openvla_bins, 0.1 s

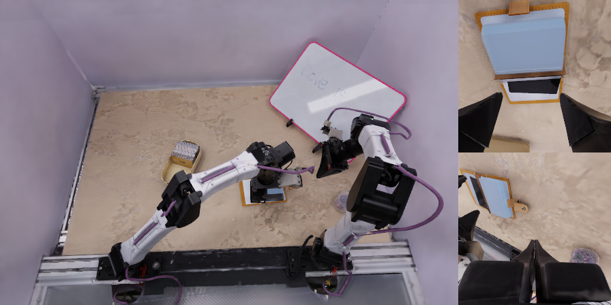R 310 72 916, -46 36 81, 88 13 45, 0. L 103 124 948, 20 45 87, 1 89 -46, 89. Camera 938, -2 -47 -88

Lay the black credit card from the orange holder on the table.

128 127 128 129 127 128 0 128 128 128 129 128 128 254
